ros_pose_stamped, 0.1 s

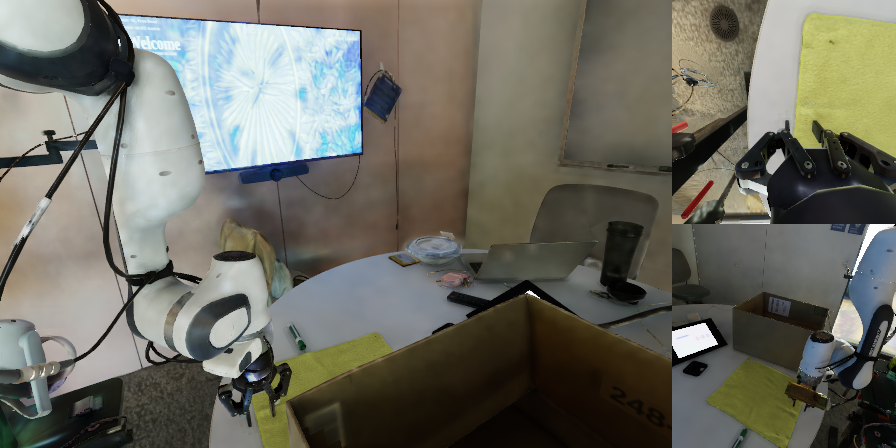R 425 165 30, 0 0 -100, 100 -1 0, 44. Camera 367 -367 585, 40 86 -31, 90 -43 -5
pose: {position: {x: 0.4248, y: 0.1645, z: 0.0305}, orientation: {x: -0.710, y: -0.704, z: 0.000, w: 0.003}}
gripper: {position: 0.0441}

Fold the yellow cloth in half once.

pose: {position: {x: 0.4250, y: 0.1655, z: 0.0209}, orientation: {x: -0.711, y: -0.703, z: 0.000, w: 0.003}}
gripper: {position: 0.0439}
